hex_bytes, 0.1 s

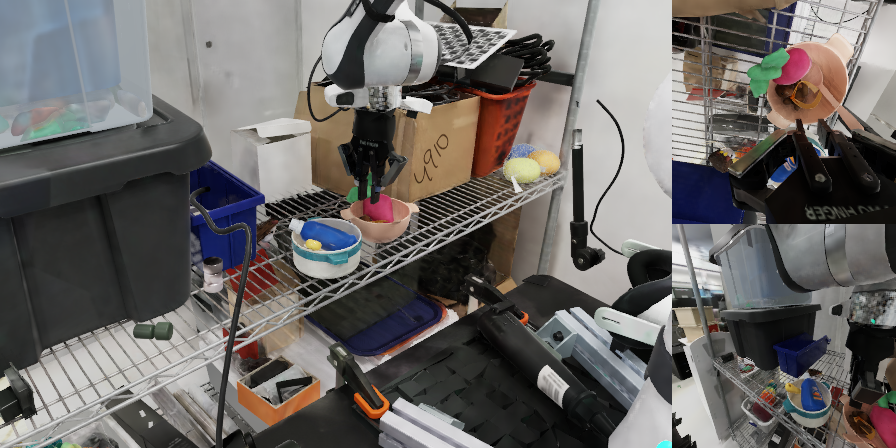R 60 453 958, -4 100 -5, 79 0 -61, 24. Camera 555, 0 47 88, 100 0 0

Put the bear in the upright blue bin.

8007FE80A80F809818BA7
